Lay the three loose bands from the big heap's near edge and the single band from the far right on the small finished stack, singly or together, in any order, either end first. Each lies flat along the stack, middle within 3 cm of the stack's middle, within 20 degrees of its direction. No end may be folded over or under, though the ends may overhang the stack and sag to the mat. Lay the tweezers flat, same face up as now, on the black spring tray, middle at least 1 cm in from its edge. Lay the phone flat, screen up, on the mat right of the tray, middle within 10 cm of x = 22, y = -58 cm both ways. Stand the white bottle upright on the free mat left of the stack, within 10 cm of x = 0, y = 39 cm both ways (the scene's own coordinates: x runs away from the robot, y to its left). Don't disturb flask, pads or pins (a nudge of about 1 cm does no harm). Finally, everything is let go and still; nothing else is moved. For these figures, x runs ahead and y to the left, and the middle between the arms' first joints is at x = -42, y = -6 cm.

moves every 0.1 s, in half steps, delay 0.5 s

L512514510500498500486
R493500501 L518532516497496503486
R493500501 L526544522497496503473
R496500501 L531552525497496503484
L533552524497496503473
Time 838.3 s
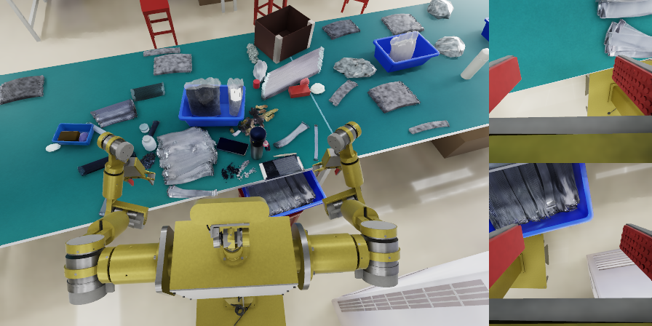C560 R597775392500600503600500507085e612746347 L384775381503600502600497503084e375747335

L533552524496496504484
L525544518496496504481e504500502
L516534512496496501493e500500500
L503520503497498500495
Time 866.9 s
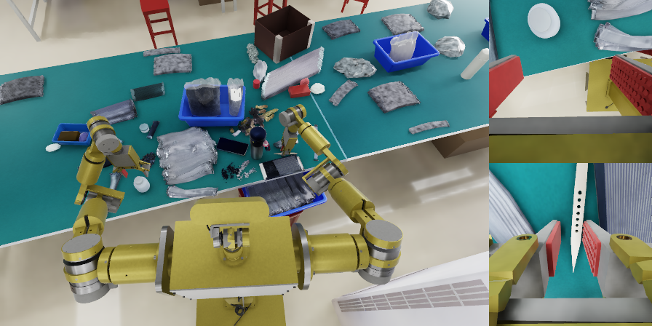C560 R554804443492600505508506400022e588716368 L385754380500600501600500504081e355724344

R500502500500500500493
R500500500500500500493
R500498500500500500495
R500500500500500500495
R500500500500500500495
R500500500500500500495
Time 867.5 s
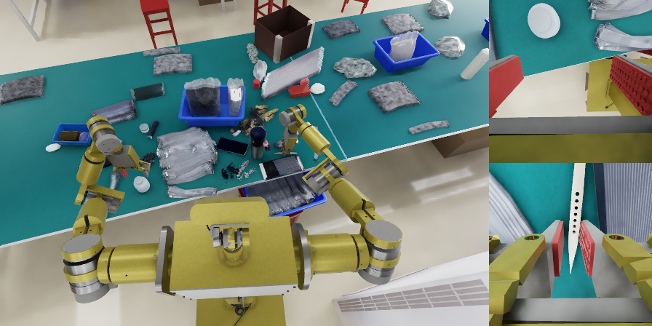C560 R555804443493600505507506400012e588716368 L385754380500600501600500504081e355724344

R500500500500500500506
hold
hold
hold
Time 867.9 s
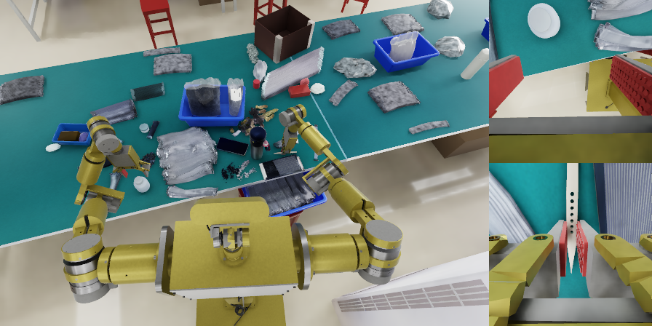C560 R555804443493600505507506400009e588716368 L385754380500600501600500504081e355724344

R500480500
R500462500
R500460479
R499460460
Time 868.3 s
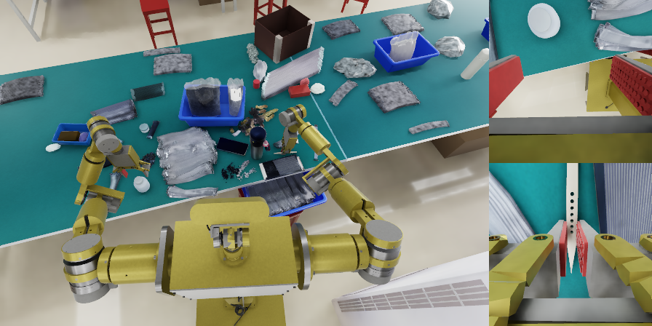C560 R555804443493600505507506400009e588716368 L385754380500600501600500504081e355724344

R498478439
R502496422
R499510431
R498518442
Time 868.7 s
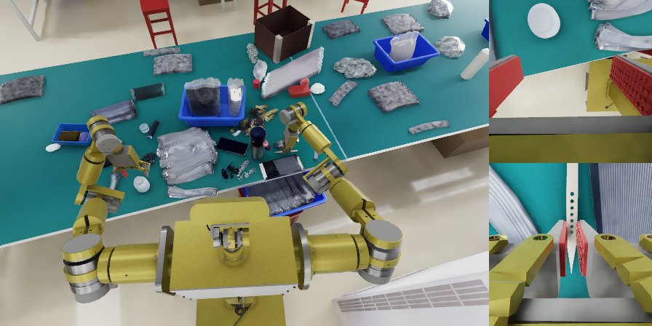C560 R554797442493600506507507400009e590719367 L385754380500600501600500504081e355724344

R500530465
R501534489
R502524496
R501514499
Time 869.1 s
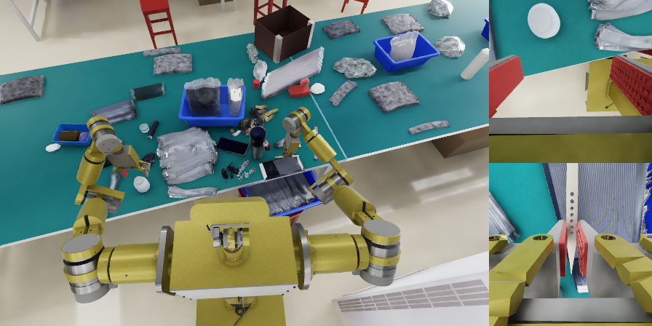C560 R554795427493600506507506400009e597730362 L385754380500600501600500504081e355724344

R500508500
R500508500
R500504500
hold
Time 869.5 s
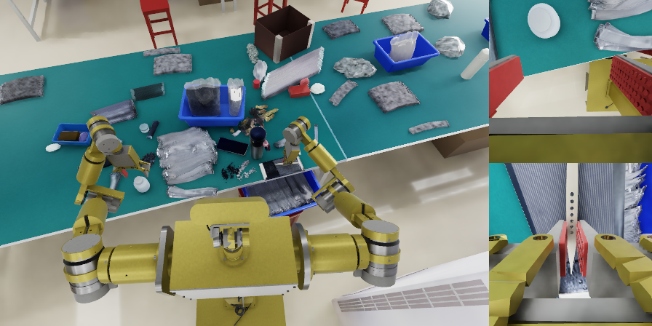C560 R554800423493600506507506400009e599736358 L385754380500600501600500504081e355724344

hold
hold
R500500500500500500515
R499498499500500500515
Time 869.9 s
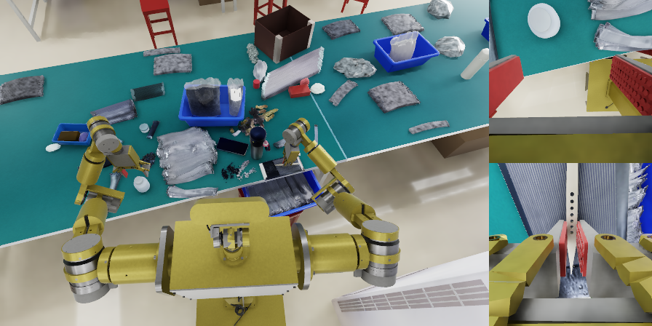C560 R555802423493600506507506400009e599737357 L385754380500600501600500504081e355724344

R500498500500500500512
hold
hold
hold
R501478501
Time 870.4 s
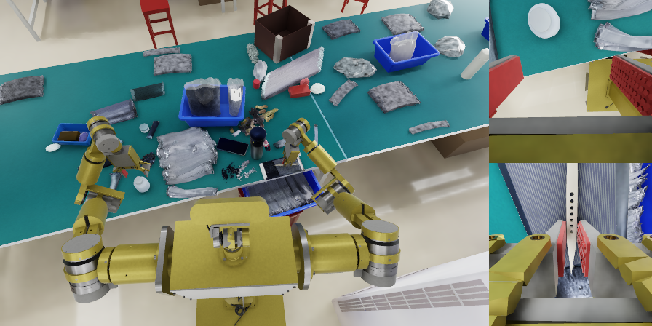C560 R554802423493600506507506400020e599737357 L385754380500600501600500504081e355724344

R503458500
R519456512501522501500
R536462521503542503500
R547476528501552504508
R557490532501560504508
